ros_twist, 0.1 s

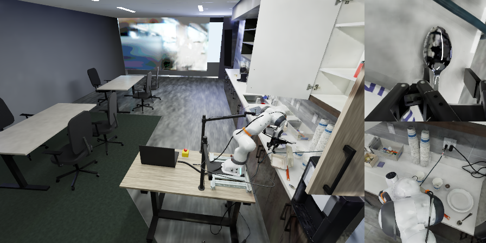R 432 427 13, -5 1 -100, -98 -18 4, 50. Camera -340 -1300 1191, -13 88 -46, 99 15 0

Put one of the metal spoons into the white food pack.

twist: {linear: {x: 0.000, y: 0.000, z: 0.000}, angular: {x: 0.00, y: -0.03, z: -0.04}}
gripper: {position: 0.051}
